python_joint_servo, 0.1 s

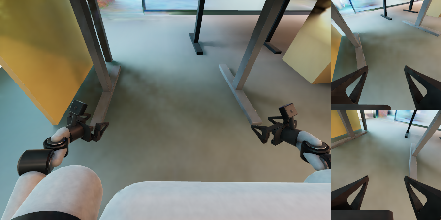R joints 42 38 44 -138 28 28 -39, 445 -338 -442, 84 33 -44, 41 -91 8, 89. L joints 41 37 42 -138 27 29 -39, 451 331 -439, 84 -35 -43, -41 -91 -7, 89. Torso joints 40. Base. Camera 64 56 26, 69 0 -72, 1 -100 1
right.servo_j([0.730, 0.660, 0.760, -2.403, 0.483, 0.492, -0.680])
right.gripper.move(0.089)
left.servo_j([0.710, 0.643, 0.737, -2.405, 0.474, 0.500, -0.688])
left.gripper.move(0.089)
torso.move(0.040)
base.move(0.000, 0.000, 0.000)

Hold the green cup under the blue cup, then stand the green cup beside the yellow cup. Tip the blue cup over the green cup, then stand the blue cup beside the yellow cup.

right.servo_j([0.791, 0.654, 0.964, -2.416, 0.600, 0.462, -0.876])
right.gripper.move(0.090)
left.servo_j([0.770, 0.641, 0.928, -2.423, 0.592, 0.476, -0.874])
